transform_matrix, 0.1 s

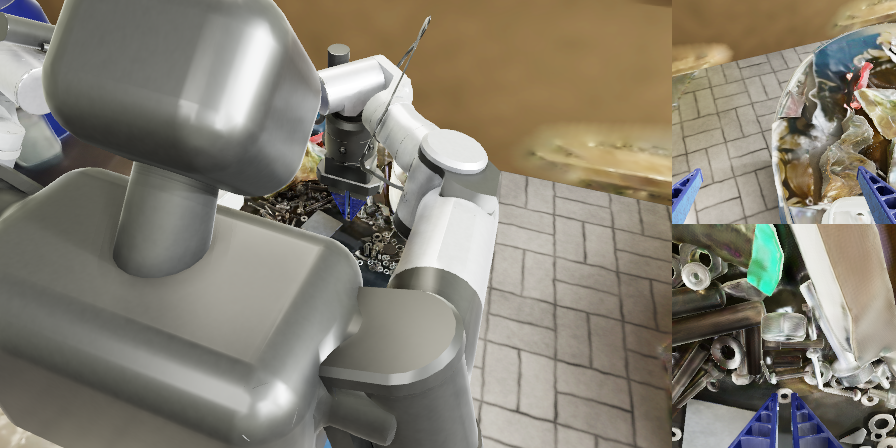R 439 -20 13, 0 0 -100, 0 -100 0, 10. L 438 317 201, 78 -22 -58, -25 -97 3, 103. Camera -172 -220 773, 59 22 -78, 35 -94 0
right matrix: 1.000 -0.004 -0.005 0.439 -0.004 -1.000 -0.004 -0.020 -0.005 0.004 -1.000 0.013; gripper: 0.010
left matrix: 0.570 -0.253 0.781 0.438 -0.127 -0.967 -0.220 0.317 0.811 0.026 -0.584 0.201; gripper: 0.103

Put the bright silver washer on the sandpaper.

right matrix: 1.000 -0.002 -0.006 0.439 -0.002 -1.000 -0.004 -0.020 -0.006 0.004 -1.000 0.013; gripper: 0.000
